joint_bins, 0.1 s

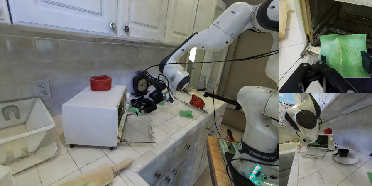R joints 43 3 -53 -143 104 129 40, 563 50 127, 63 65 -43, 71 -70 -1, 61. Camera 348 647 435, 29 -90 -31, -94 -33 6

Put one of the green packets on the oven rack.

130 136 131 133 139 124 126 63
